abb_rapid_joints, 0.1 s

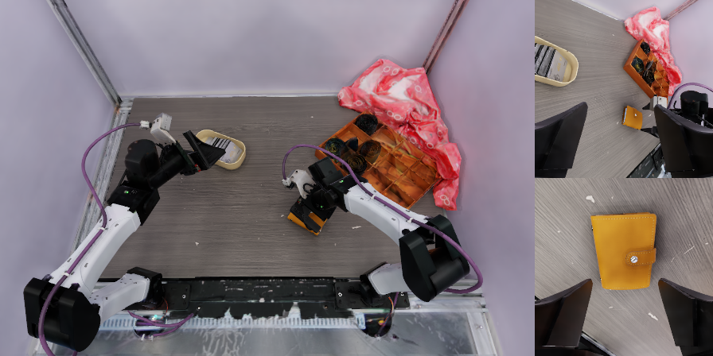R joints 29 80 47 -37 -10 -25, 226 -163 54, 21 32 -92, 82 -57 -1, 89. L joints -16 62 45 1 20 -39, 321 133 252, 78 -58 -25, -29 -67 68, 89. Camera -158 -29 966, 49 1 -87, -1 -100 -2
T_ROB_R: MoveAbsJ [28.9,79.6,47.2,-37.1,-10.0,-24.5], vmax, fine, tool0;
T_ROB_R: g_MoveTo 89.0;
T_ROB_L: MoveAbsJ [-15.7,61.7,45.3,1.1,20.2,-38.8], vmax, fine, tool0;
T_ROB_L: g_MoveTo 89.0;

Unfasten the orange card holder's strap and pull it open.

T_ROB_R: MoveAbsJ [28.9,81.0,44.6,-33.1,-10.4,-24.7], vmax, fine, tool0;
